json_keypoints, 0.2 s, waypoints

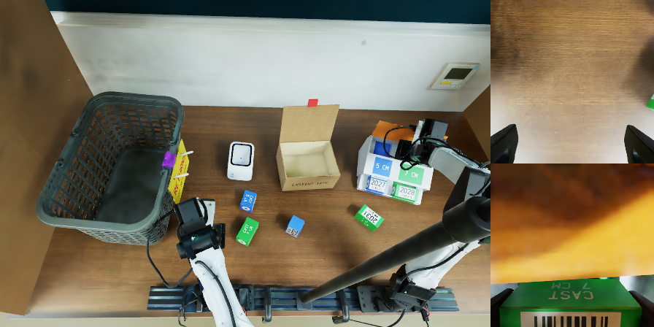R 464 -417 113, 54 -35 -77, -33 -92 20, 78. L 166 295 104, 42 1 -91, 2 -100 0, 75. Camera -119 211 940, 54 -3 -84, 0 -100 4
{"right": {"points": [399.8, -374.1, 205.4, 480.1, -371.5, 103.8, 448.0, -461.6, 122.9]}, "left": {"points": [115.7, 292.9, 212.4, 167.3, 246.8, 103.3, 165.0, 342.2, 103.7]}}

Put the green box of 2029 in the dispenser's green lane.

{"right": {"points": [401.4, -375.8, 207.6, 481.7, -371.6, 108.6, 454.2, -452.8, 120.7]}, "left": {"points": [115.5, 292.8, 212.4, 167.1, 246.5, 103.4, 165.0, 342.0, 103.7]}}
